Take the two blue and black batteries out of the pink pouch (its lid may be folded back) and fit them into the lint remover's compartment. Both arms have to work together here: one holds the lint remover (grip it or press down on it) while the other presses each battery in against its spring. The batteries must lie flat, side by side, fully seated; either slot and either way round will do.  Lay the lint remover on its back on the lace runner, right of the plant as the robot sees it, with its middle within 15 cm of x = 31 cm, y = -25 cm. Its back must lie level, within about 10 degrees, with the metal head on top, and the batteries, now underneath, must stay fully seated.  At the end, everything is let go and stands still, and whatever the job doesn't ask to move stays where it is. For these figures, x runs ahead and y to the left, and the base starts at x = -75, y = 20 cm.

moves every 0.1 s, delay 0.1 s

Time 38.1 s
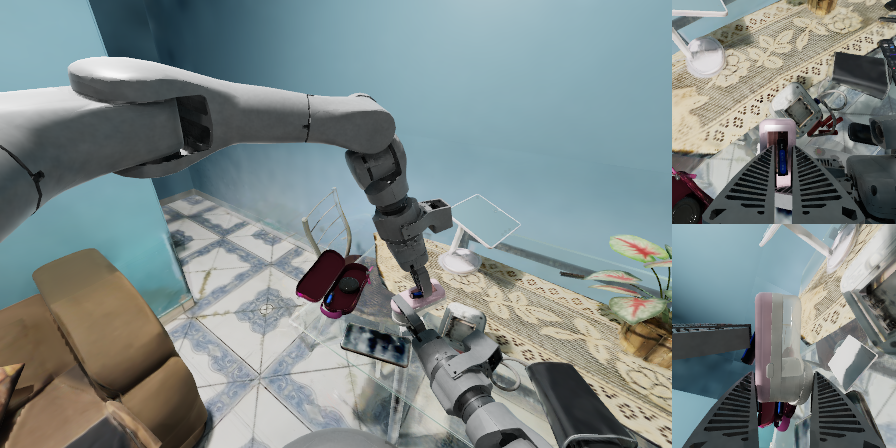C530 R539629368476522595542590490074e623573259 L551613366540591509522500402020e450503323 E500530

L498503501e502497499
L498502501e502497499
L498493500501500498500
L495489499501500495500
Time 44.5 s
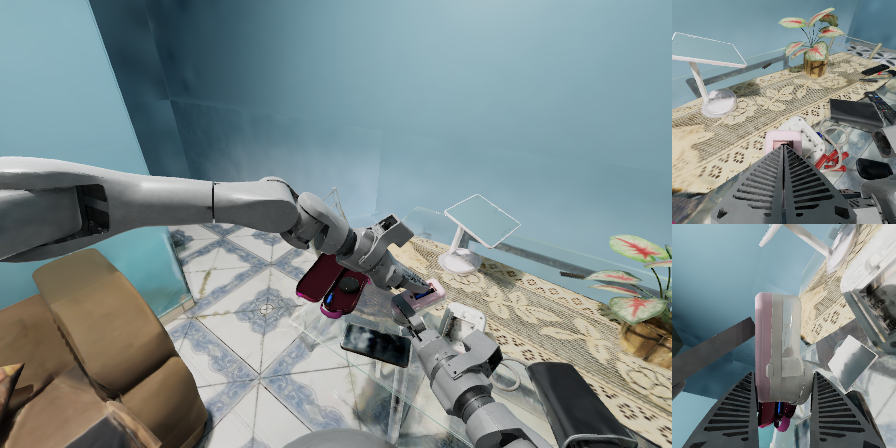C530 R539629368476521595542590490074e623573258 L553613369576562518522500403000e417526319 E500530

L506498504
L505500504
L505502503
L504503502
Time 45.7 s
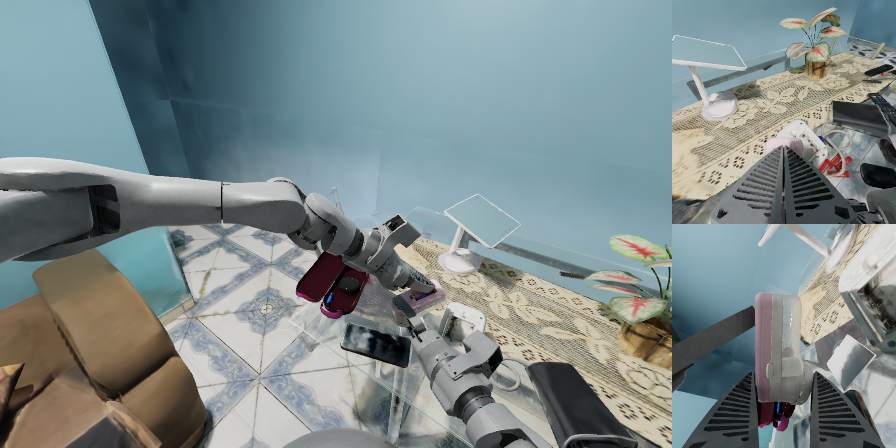C530 R540629368476522595542590490074e623573258 L556613370576562519523501403000e419526320 E500530

L502501496
L502501496
L502501496
L502501496
L502501496
L501500497
L498495498
L496490499
L490479499499500501500
L484468502500498501500
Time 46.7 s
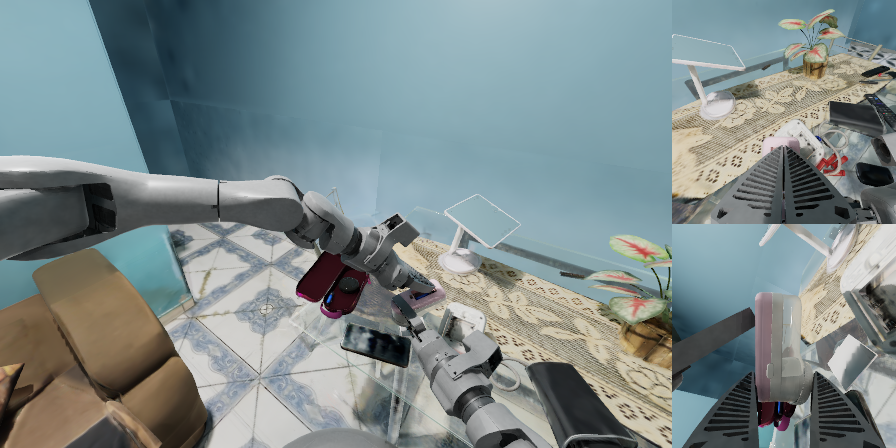C530 R539629368476521595542590490074e623573258 L555611368576562518523500403000e418525320 E500530

L475478512500492504500
L468496521501486506500
L476502517501490505500
L477503516500490505500
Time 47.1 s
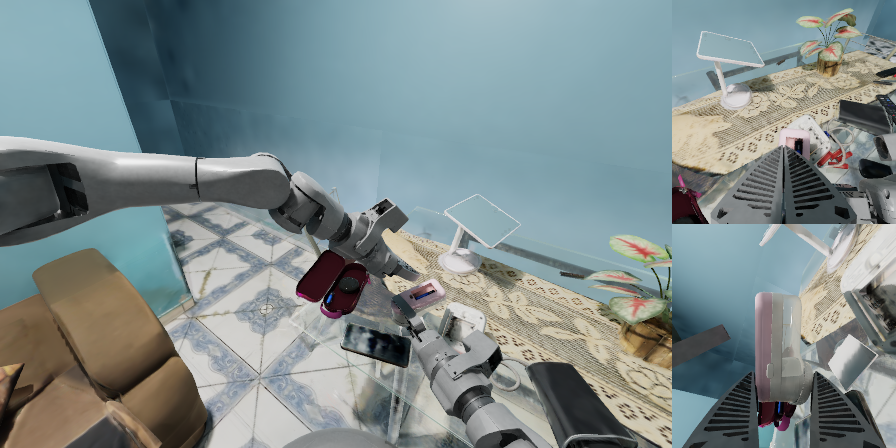C530 R539629368476521595542590490074e623573258 L545607372570567525533500406000e413520317 E500530

L472504521500486506500
L478503516501489505500e496503498
L478503515501490505500e498504499
L472510516499487507500
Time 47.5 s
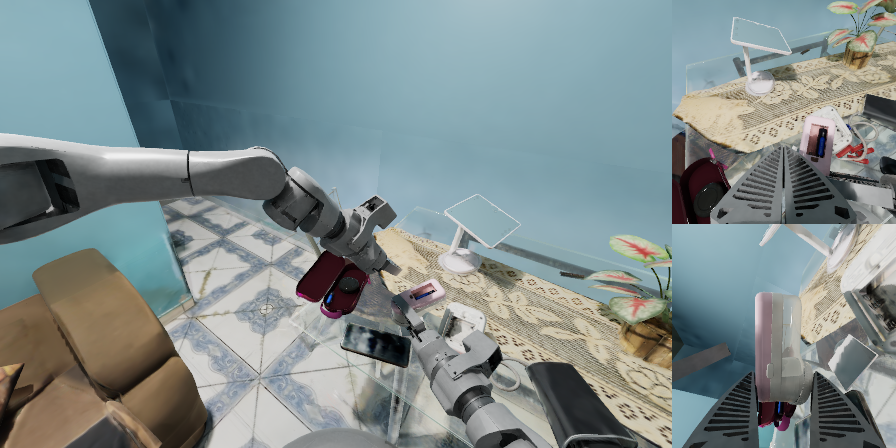C530 R539629368476521595542590490074e623573258 L536608378561571535547503412000e411519316 E500530

L478508513499490505500
L479505515500490505500
L473507520500486506500
L479504516501489505500
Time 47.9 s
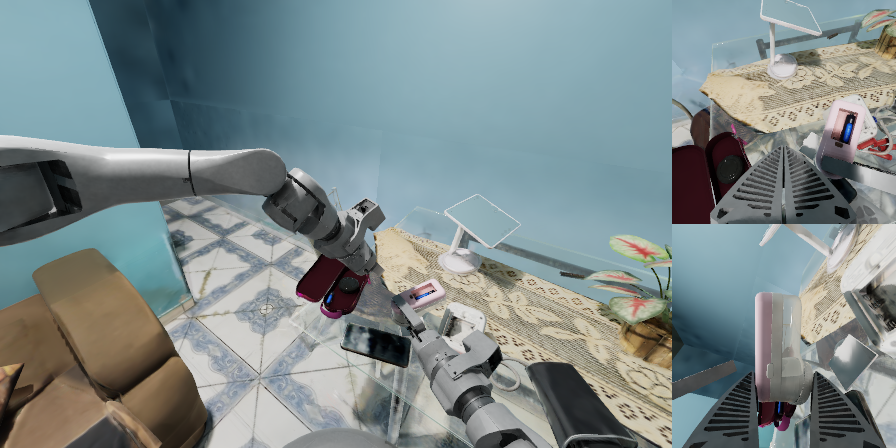C530 R539629368476521595542590490074e623573258 L526612383548577543561506421000e412519316 E500530

L479506515500490505500
L473510518499487507500
L479507515500490505500
L481509514500490505500e509505505
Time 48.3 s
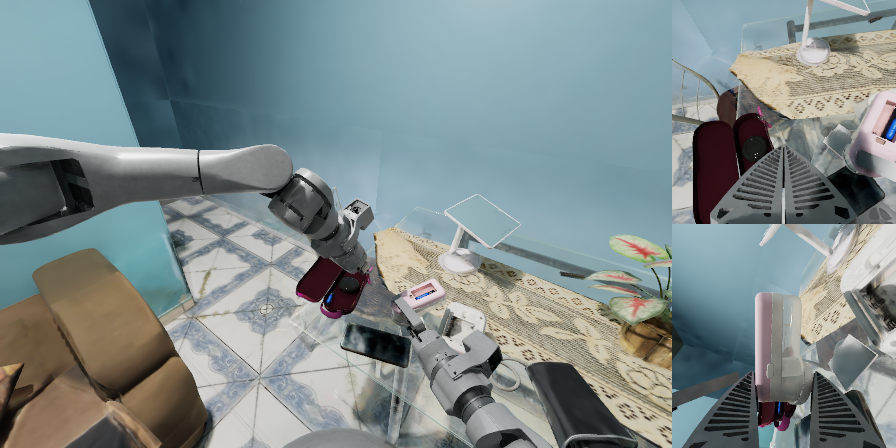C530 R539629368476521595542590490074e623573258 L517616388535580548572510431000e414519318 E500530

L475514517499486506500
L483511512499489504500
L485514511499489504500
L480521514498486505500
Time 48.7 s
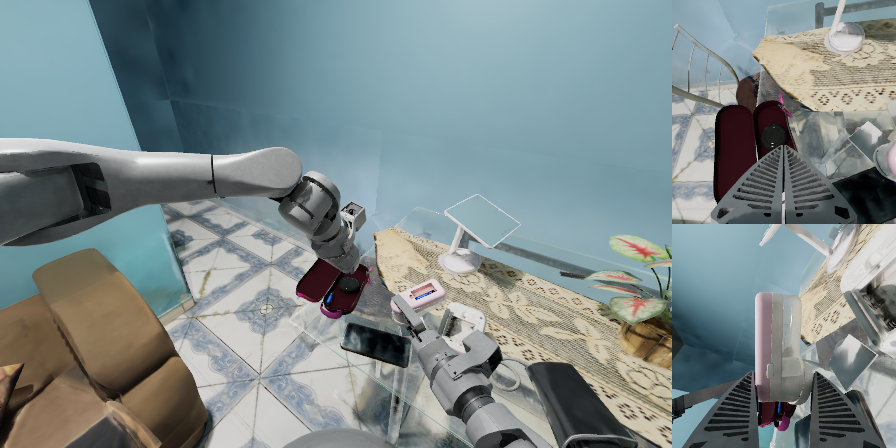C530 R539629368476521595542590490074e623573258 L508620393521583552580515443000e418521320 E500530

L485517511498489504500e518494507
L489521509497490503500e521493507
L490518514498489502500
L489521513498489503500
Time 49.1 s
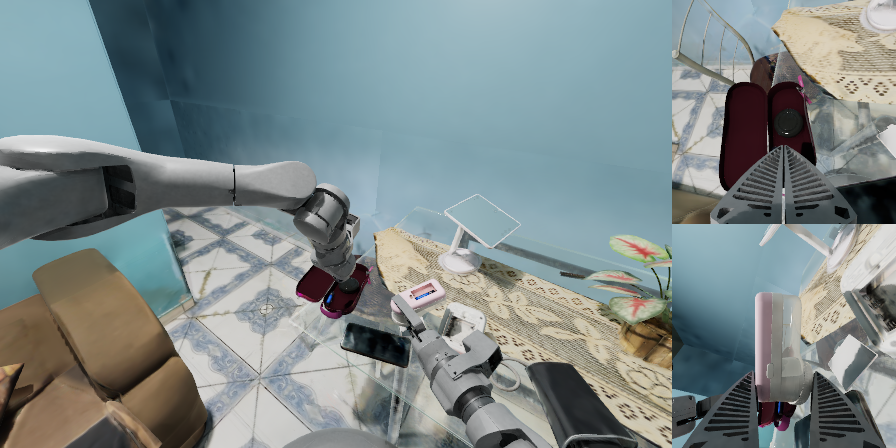C530 R539629368476521595542590490074e623573258 L502630396508586550587518455000e425521323 E500530

L494514506499493502500
L496513503499494501500e517492504
L495514504498494501500e520488504
L498505511500494501500
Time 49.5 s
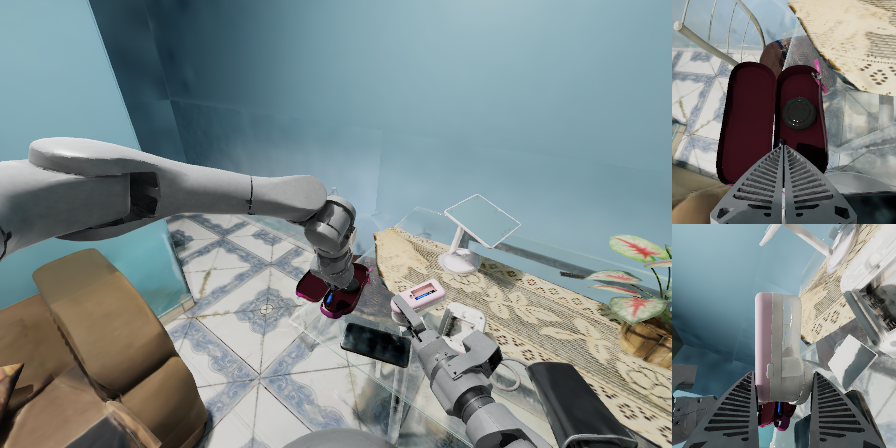C530 R539629368476521595542590490074e623573258 L498639397500589547591519463000e432522325 E500530

L500504509501495500500
L498507505500496501500
L496508503499497501500e516490502
L497507502499497501500e517486501
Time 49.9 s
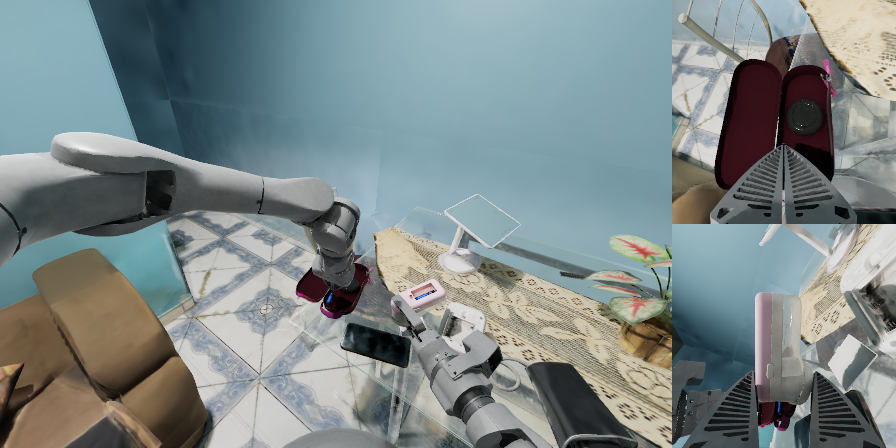C530 R539629368476521595542590490074e623573258 L497642398497589545592520467000e437521326 E500530

L502496509502497499500
L502498508501497499500
L499503504e513492500
L499504503500498501500e516490500
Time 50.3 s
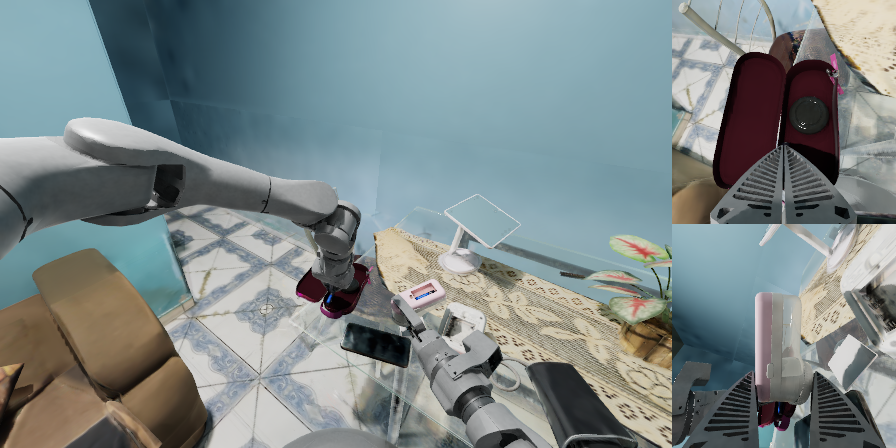C530 R539629368476521595542590490074e623573258 L496645399495590544593520470000e441519326 E500530

L502495508
L503494506
L500497504
L500497504
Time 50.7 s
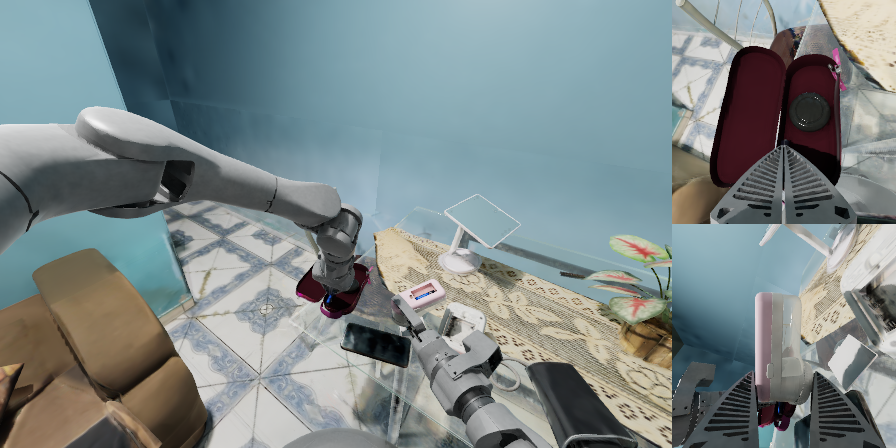C530 R539629368476521595542590490074e623573258 L496645399494590544593521471000e445517326 E500530

L500497504
L500498502
hold
hold
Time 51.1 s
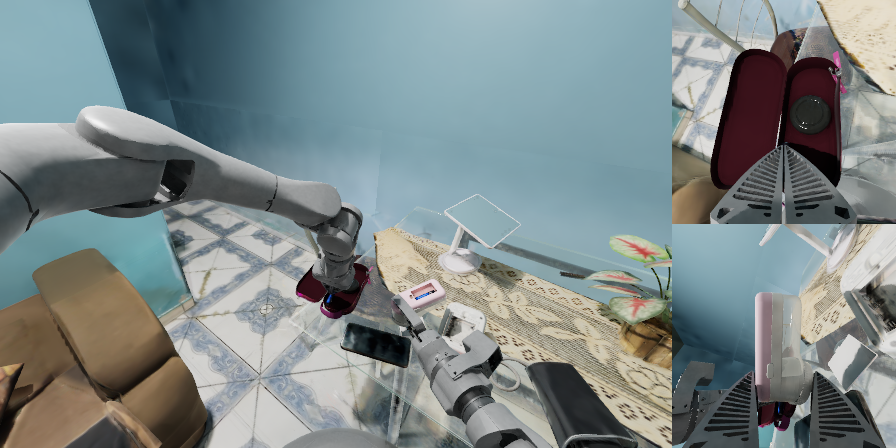C530 R539629368476521595542590490074e623573258 L496645400494589545594521472000e445517326 E500530

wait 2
L500502500
L500505500
L500504500
L500506500e510493499
L500507500e513492499
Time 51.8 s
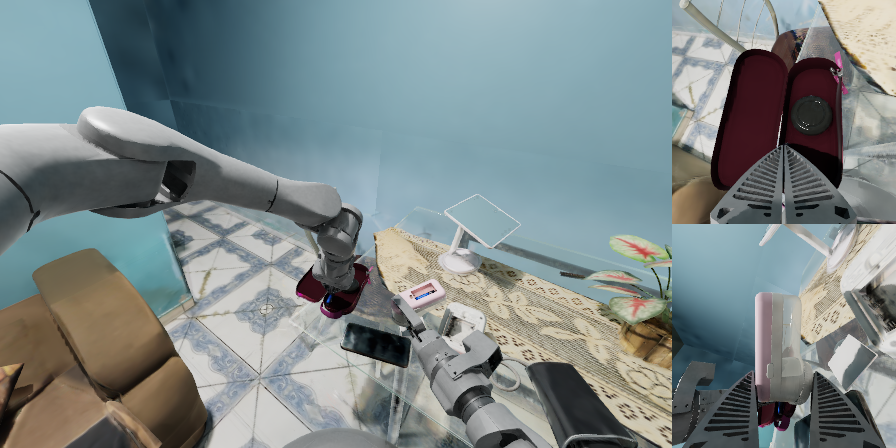C530 R539629368476521595542590490074e623573258 L496646400493589544594521472000e445517326 E500530

L504499503
L500500500
L500500500
hold
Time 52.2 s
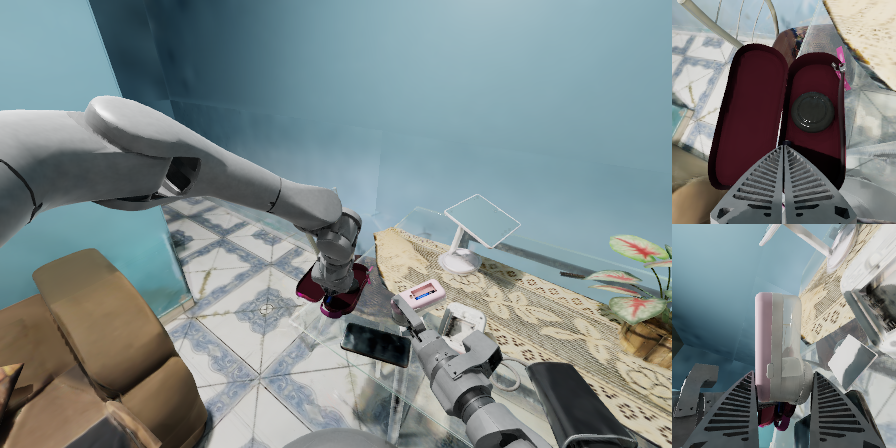C530 R539629368476521595542590490074e623573258 L495647400493589545594521472000e448515326 E500530

L502499501
L502500500
hold
hold
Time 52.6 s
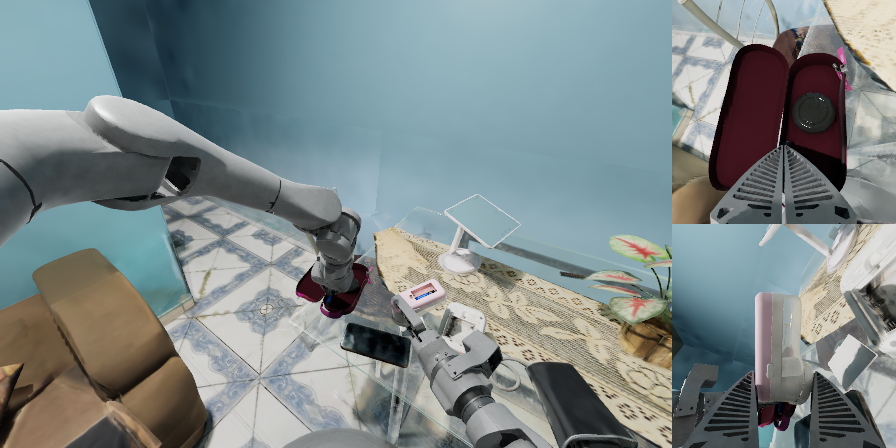C530 R539629368476521595542590490074e623573258 L495647400493589545594521472000e448515326 E500530

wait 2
L500501500
L500502500
L501502500
L501501500e511494499
L504501498e514493498
L508498499
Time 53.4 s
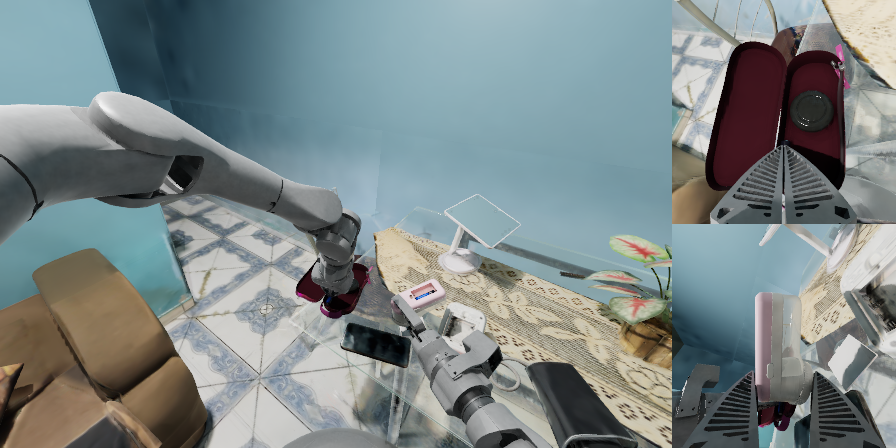C530 R539629368476522595542590490074e623573258 L496648400494589544594521471000e450514326 E500530

L510499498
L509500498
L509500498e515497498
L508501497e516496498
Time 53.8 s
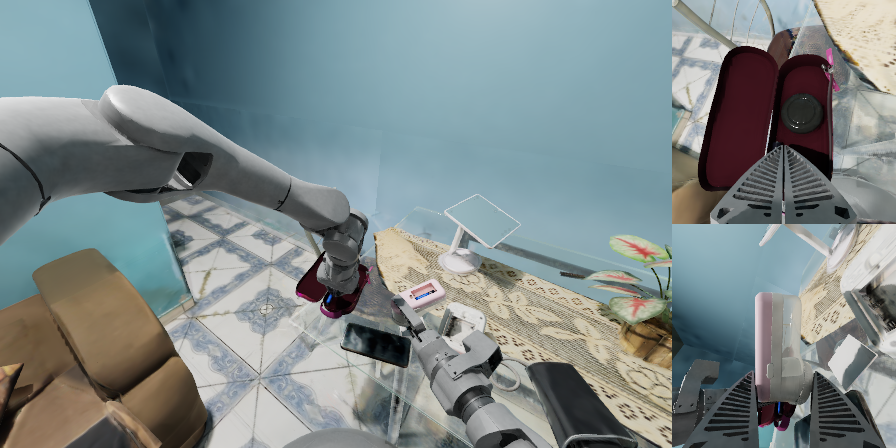C530 R539629368476522595542590490074e623573258 L499647398494589544593521471000e453513325 E500530

L510498500
L510498500
L505495500500499500514
L501489500500499500505
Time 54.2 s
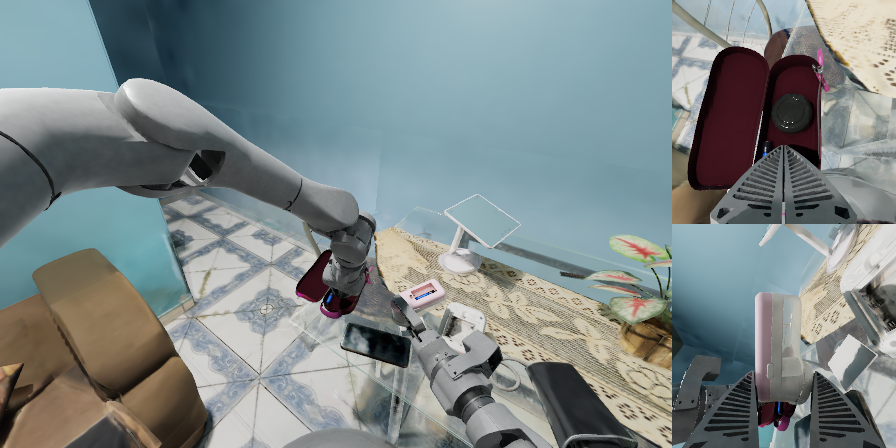C530 R539629368476522595542590490073e623573258 L503647398494589545593521471001e457511325 E500530

L499490503497499495512e493487498
L498495504494500490508e483489500
L496496507494500488520
L495498507494499487515
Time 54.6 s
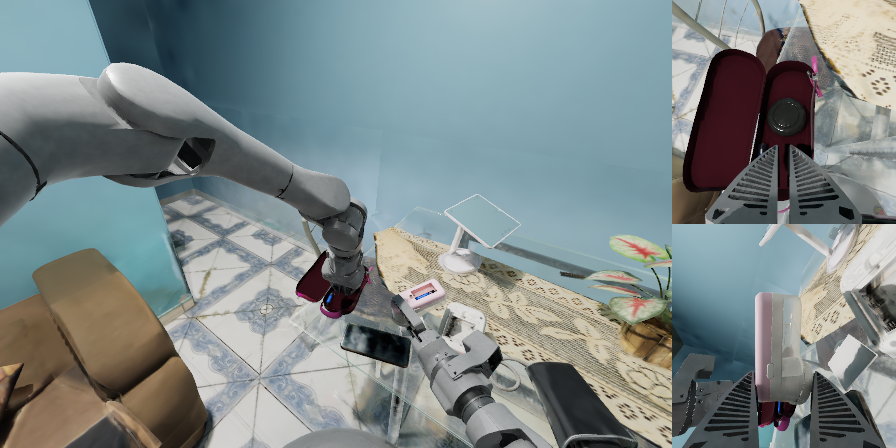C530 R539629368476522595542590490073e623573258 L505644398503592540595510470015e454508324 E500530

L495499505496499492508
L495500503
hold
hold
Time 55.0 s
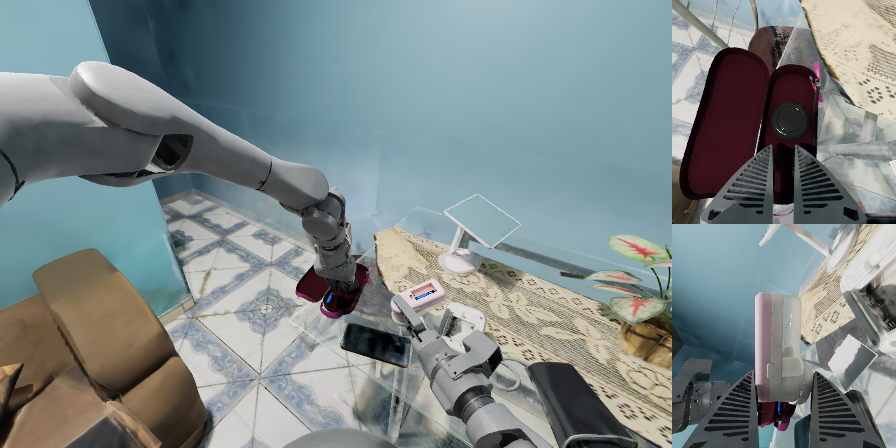C530 R539629368476522595542590490073e623573258 L504644400511593536596500471025e449508325 E500530

hold
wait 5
L495503499502500503488
L490505499504500506488
L492504500503500504493
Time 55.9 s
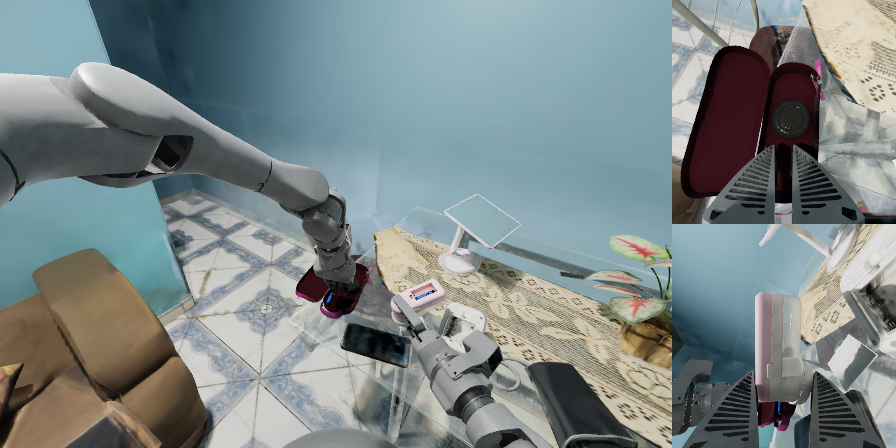C530 R539629368476522595542590490073e623573258 L502645399509593537595502470016e449508325 E500530

L494502501503500503493
L492503502504499504493
L491503501504499504500
L495501501502500502505
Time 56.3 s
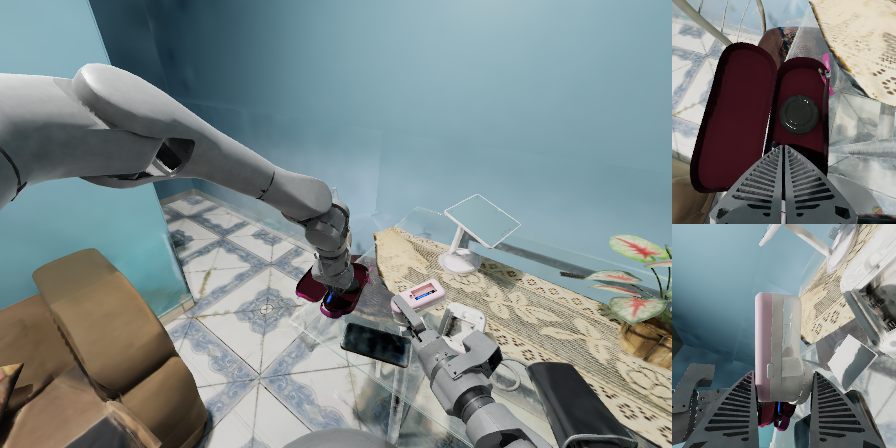C530 R539629368476522595542590490073e623573258 L500646399504591540595508471000e449509325 E500530

L495501502
L493501503
L494501503
L494501503
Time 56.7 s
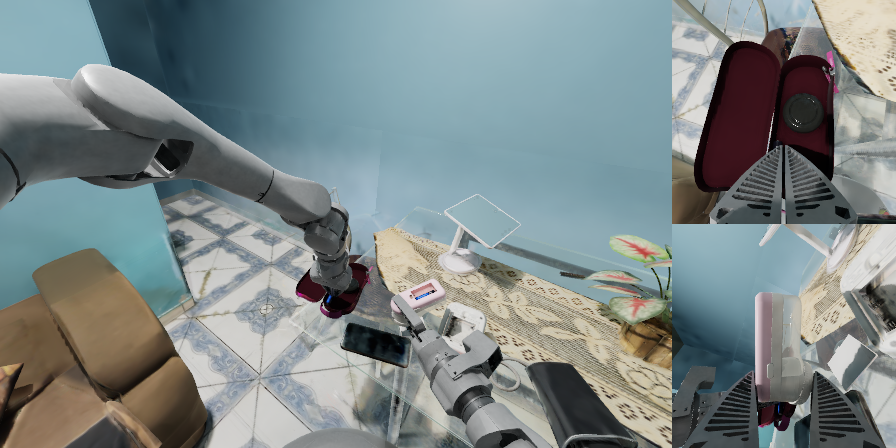C530 R539629368476522595542590490073e623573258 L498647399503591541595510471000e449509325 E500530

L494501503
L494501502
L497500501
L498500501
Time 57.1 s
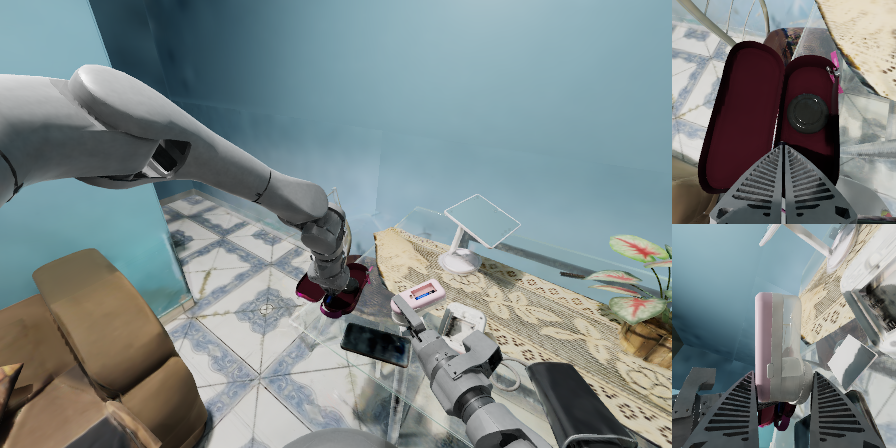C530 R539629368476522595542590490073e623573258 L497647400504591541595510471000e448509325 E500530

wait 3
L499501500500500501500
L499502500
L499502500
L498503499
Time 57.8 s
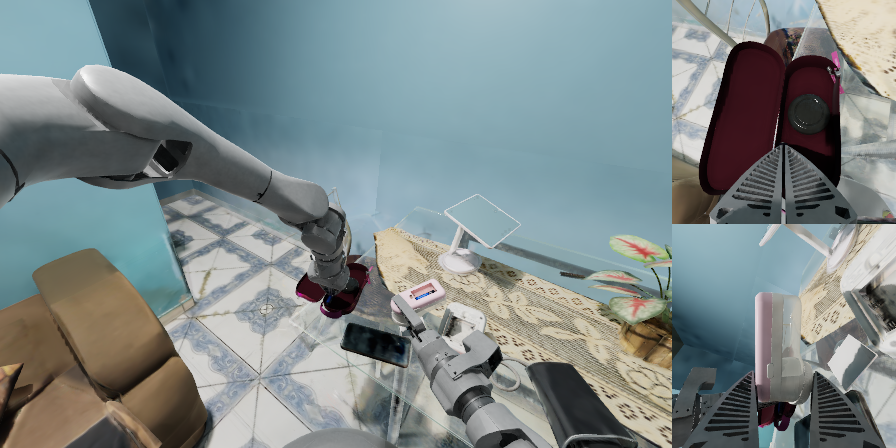C530 R539629368476522595542590490073e623573258 L497647400503591542595510471000e449509325 E500530

L499504499500499501500
L499504500
L500500500
L500500500
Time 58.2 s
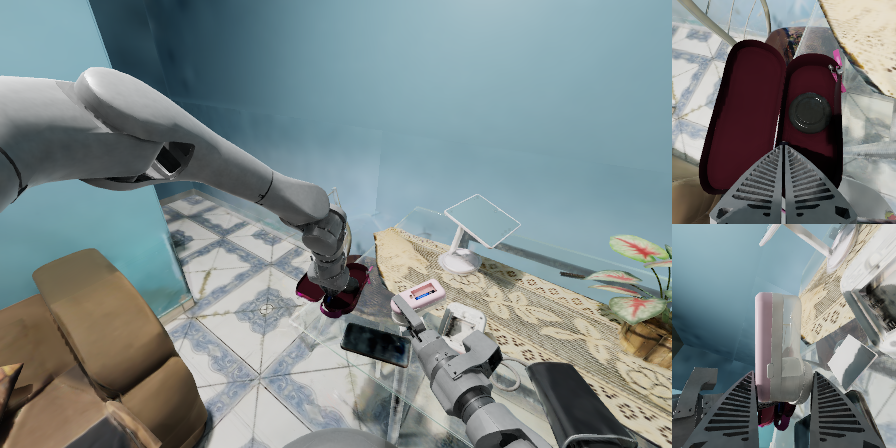C530 R539629368476522595542590490073e623573258 L496648400502591542595511471000e449510325 E500530

L500499500
hold
L500501499
L500502499
L501502499
L501501499
L505501497
L508501496
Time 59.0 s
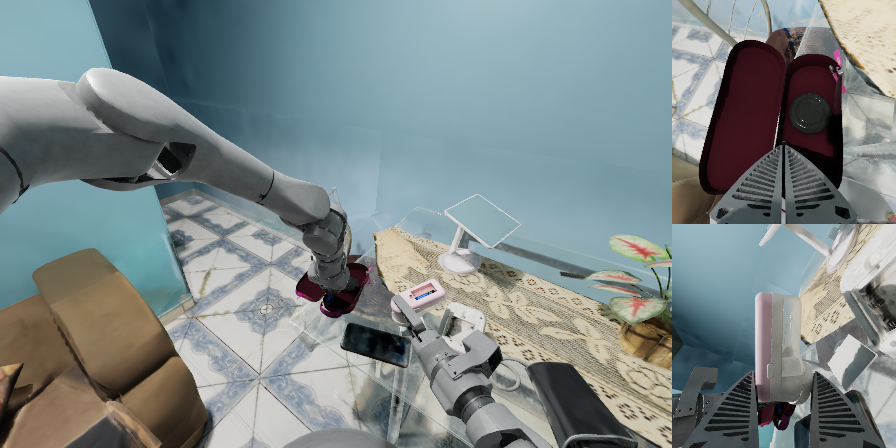C530 R539629368476522595542590490073e623573258 L496648400502591542595512471000e450510325 E500530

L510502496
L510502496
L511502496
L512501495
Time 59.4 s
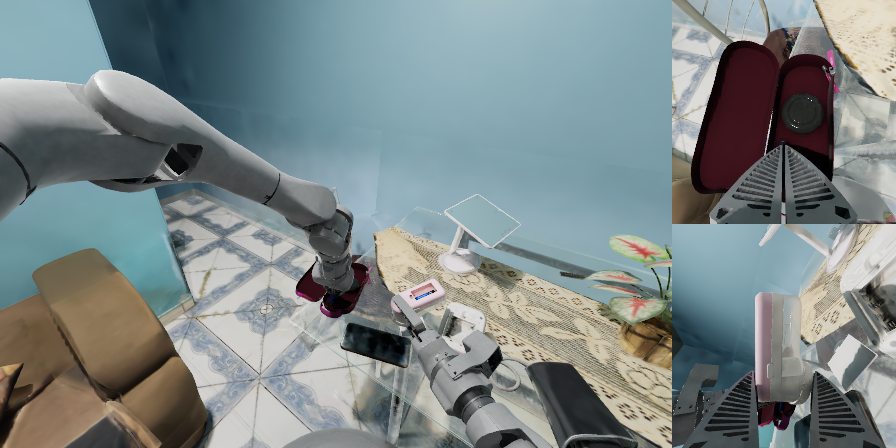C530 R539629368476522595542590490073e623573258 L499648400501591542595512471000e451510325 E500530

L511501495
L511502495
L507497497
L504492498
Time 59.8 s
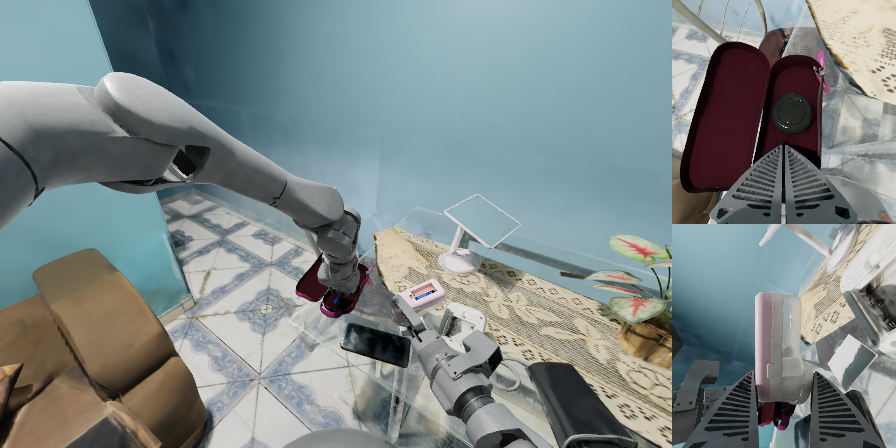C530 R539629368476522595542590490073e623573258 L503648398502591542595512471000e453510325 E500530

L501490501498500497513
L499490504497500494513
L498492506496500493522
L498492507495499493516
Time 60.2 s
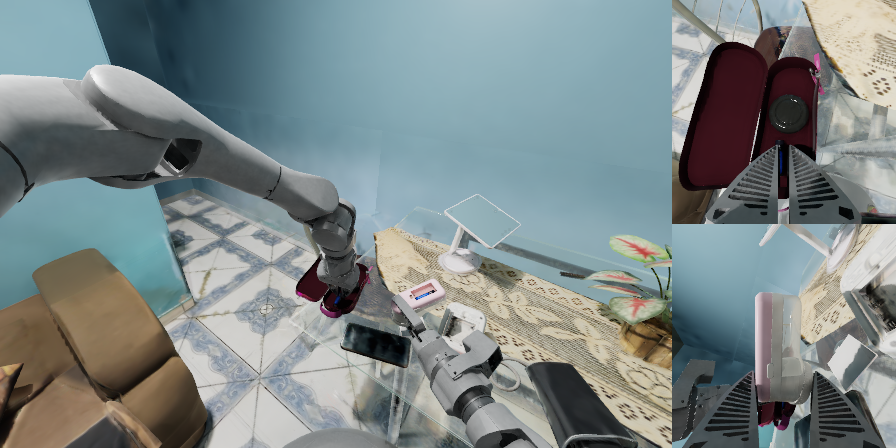C530 R539629368476522595542590490073e623573258 L503646398507592538595506470014e451509325 E500530

L499494505497499496509
L499497503
L502499500
L502498500
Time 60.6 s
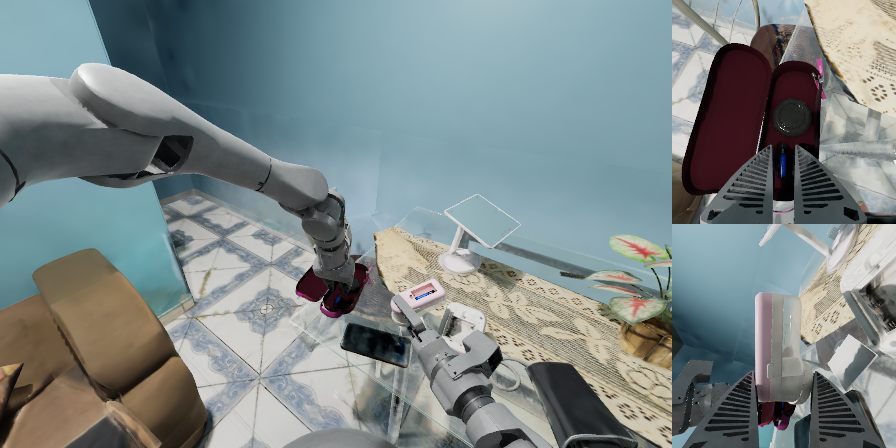C530 R539629368476522595542590490073e623573258 L503644399510593535596501471026e448509325 E500530

L502499500e495501500
L502499500
L498502500
L498501500
hold
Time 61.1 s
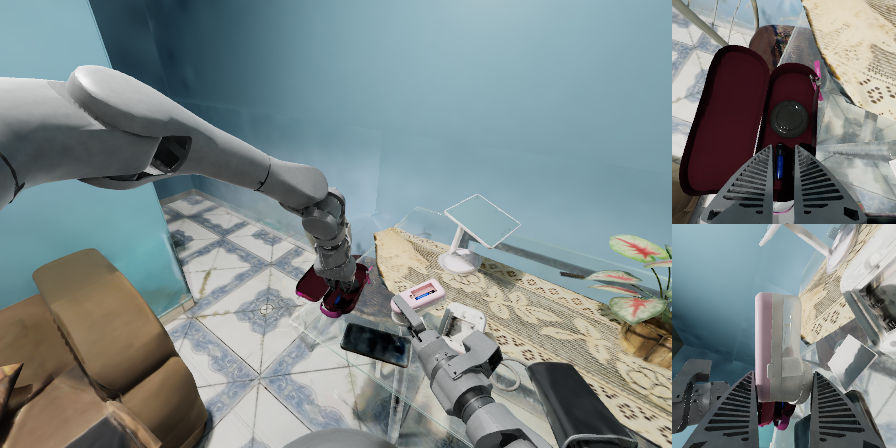C530 R539629368476522595542590490073e623573258 L504644399511593535596499471026e448509325 E500530

hold
hold
hold
hold
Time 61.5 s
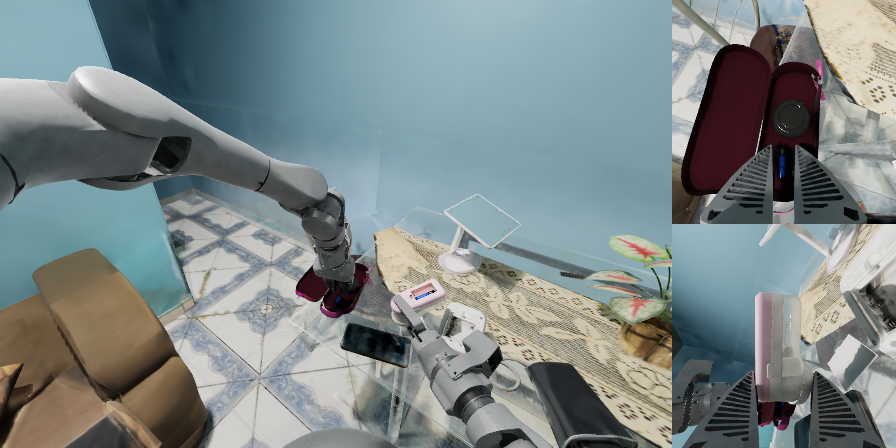C530 R539629368476522595542590490073e623573258 L503644399511593535596500471026e448509325 E500530

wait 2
L499501501501501500496
L499503502501502500500
L499505504501502499500
L499504503
L499504502
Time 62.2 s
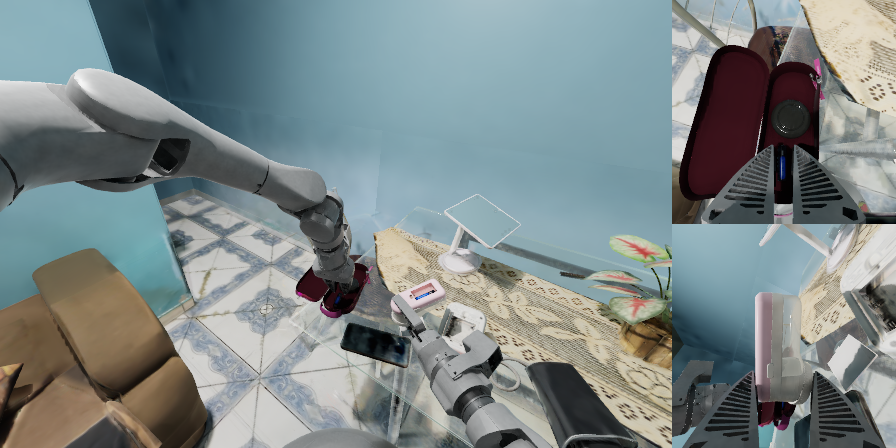C530 R539629368476522595542590490073e623573258 L503645400512593536595500469022e447510325 E500530

L500504502
L500506502
L501504502
L501504502
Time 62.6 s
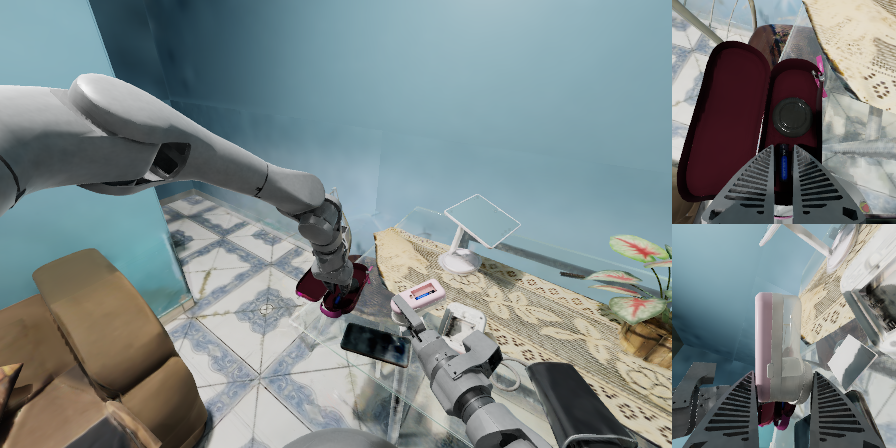C530 R539629368476522595542590490073e623573258 L502647400512593536595500469022e447511325 E500530

L501505502
L501506502
L501504502
L501504502
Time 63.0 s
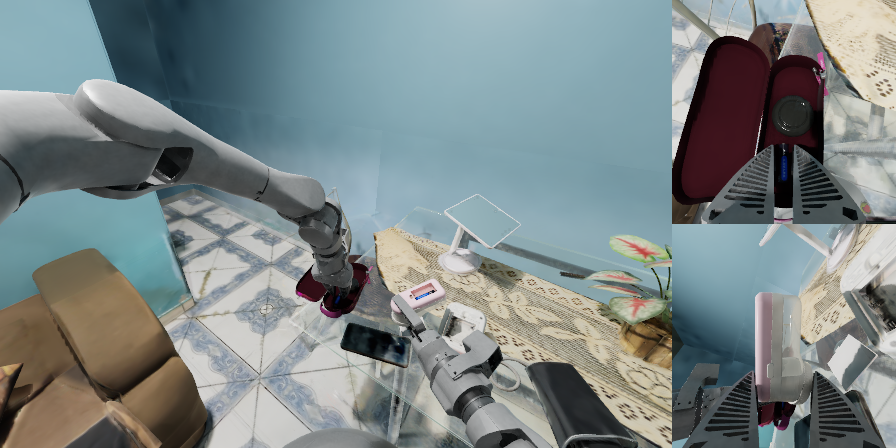C530 R539629368476522595542590490073e623573258 L502649400512593536595500469022e447512325 E500530

L501505502
L501506502
L501504502
L501502502500500500485
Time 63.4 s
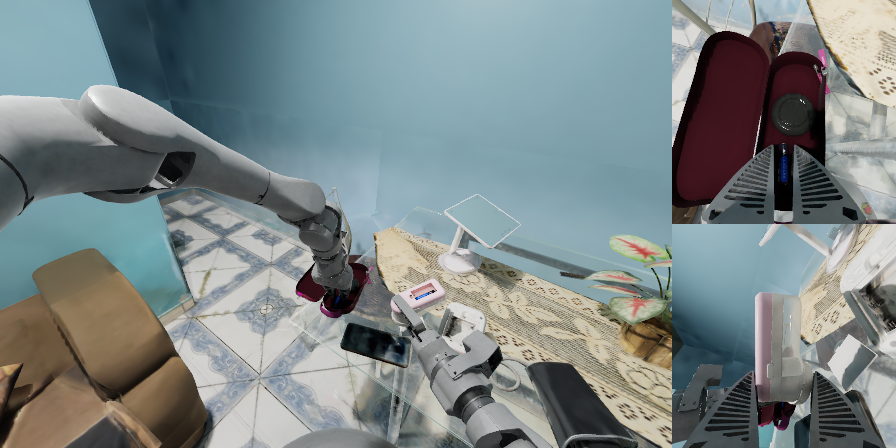C530 R539629368476522595542590490073e623573258 L502650400512593536595500469022e448513326 E500530

L501500502500500500485
L501500501500500500494
L501501499500500499495
L501501499500500499495
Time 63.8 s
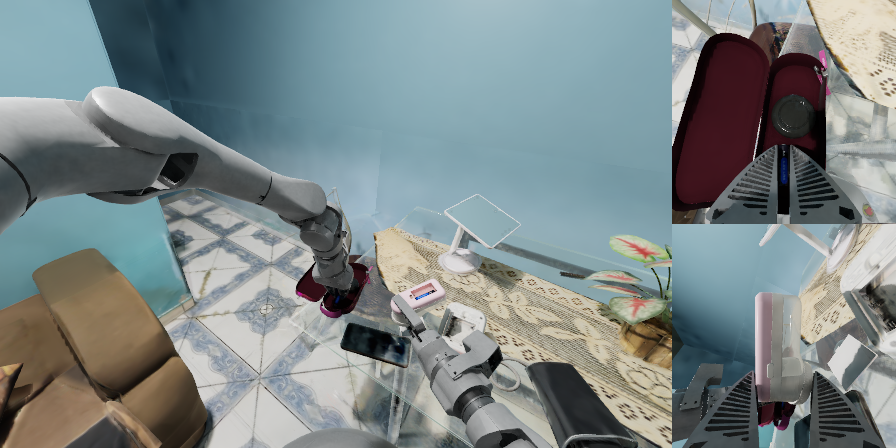C530 R539629368476522595542590490073e623573258 L502650400511593536595500469012e448513326 E500530

L500500501
hold
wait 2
L501485501
L502470502
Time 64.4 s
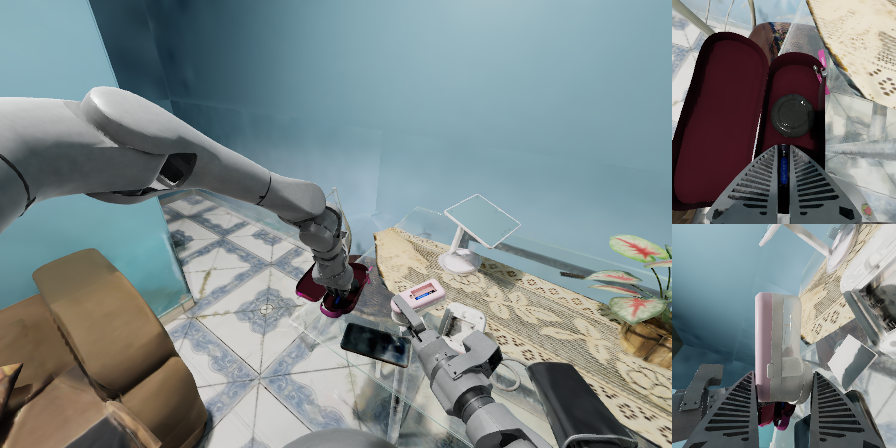C530 R539629368476522595542590490073e623573258 L503650400512593536595500468012e448512325 E500530

L506459500503503498490
L509457497505507497490
L512463494508511495490
L515468491511513492490e459486491
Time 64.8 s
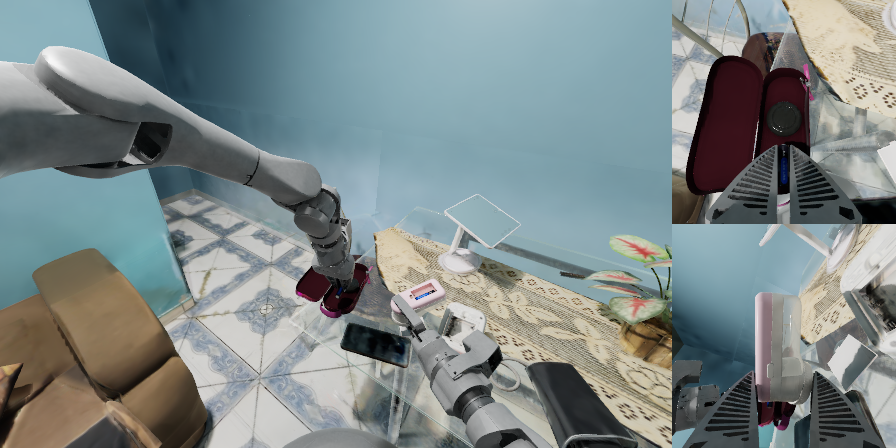C530 R539629368476522595542590490073e623573258 L505638398517591538592499461012e442505323 E500530

L514473487511514492490e456493490
L515473485510513491490
L516473486510513491490
L514474486510514492490
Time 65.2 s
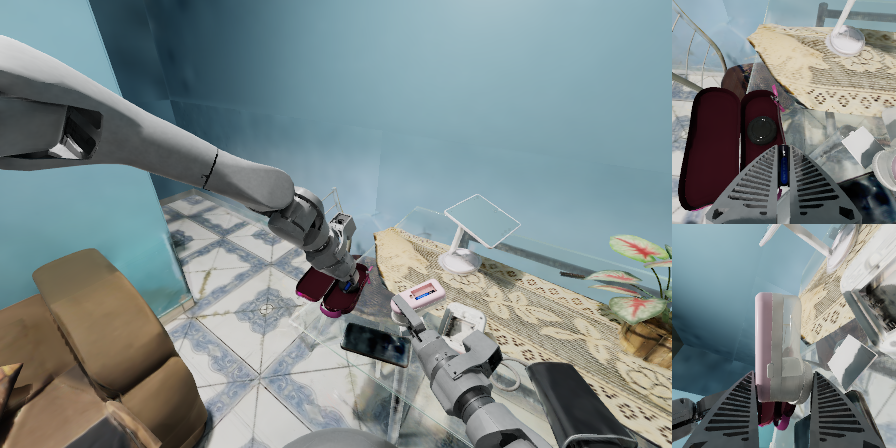C530 R539629368476522595542590490073e623573258 L511628392534582546582497443012e427501319 E500530

L515475486509514492490
L515475486509514491490
L515476485509514490490
L516478485509513490490
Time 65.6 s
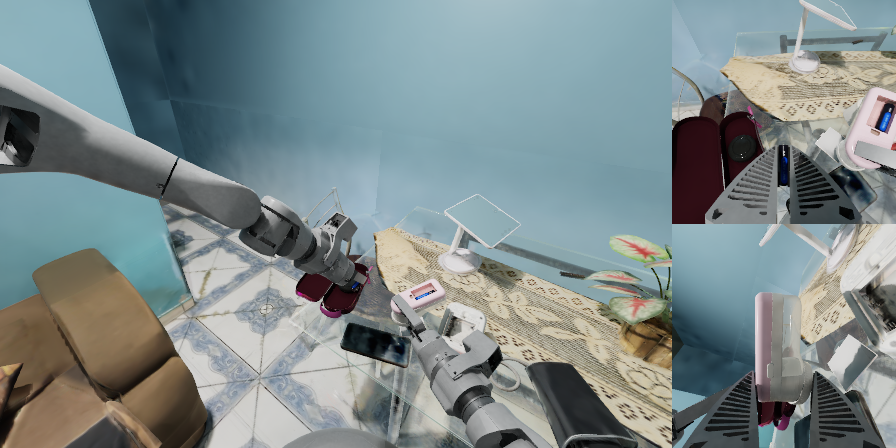C530 R539629368476522595542590490073e623573258 L517620385552571546568498427012e417501315 E500530

L517480485508513490490
L517482484507514490490
L517486482506514489490e481521494
L517488482506514489490e484524496
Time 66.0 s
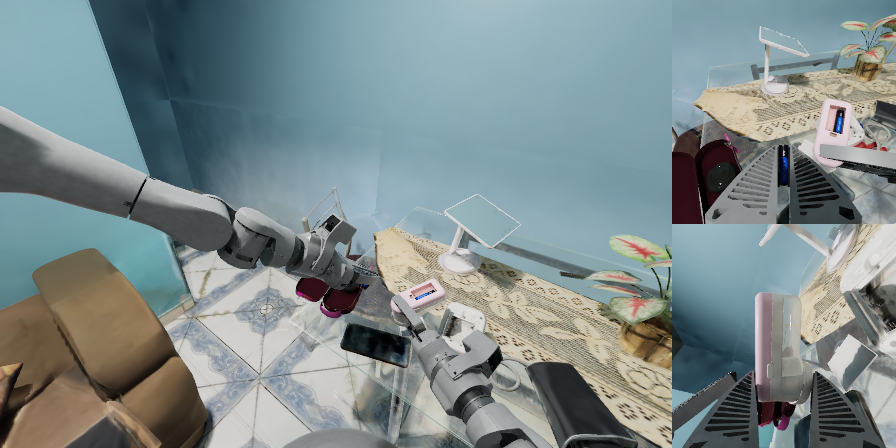C530 R539629368476522595542590490073e623573258 L524612378570558541551499414012e409505312 E500530

L509495491503507493490
L509496492502506494490
L512494489503509493490
L512494490503509492490
